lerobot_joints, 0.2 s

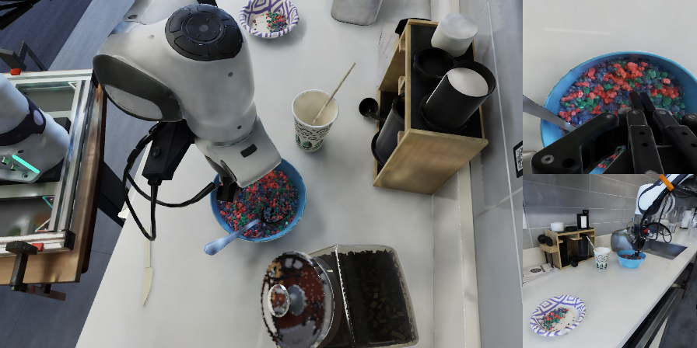R joints -14 4 -9 -133 1 138 -11, 477 -202 80, 2 0 -100, 23 97 0, 6. Camera 512 -469 651, 2 45 -90, 100 -7 -1
{"j1.pos": -13.9, "j2.pos": 3.6, "j3.pos": -9.3, "j4.pos": -132.7, "j5.pos": 1.0, "j6.pos": 137.6, "j7.pos": -11.5, "grip.pos": 6}

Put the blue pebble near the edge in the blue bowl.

{"j1.pos": -13.3, "j2.pos": 5.6, "j3.pos": -8.9, "j4.pos": -130.6, "j5.pos": 1.1, "j6.pos": 136.6, "j7.pos": -8.5, "grip.pos": 0}
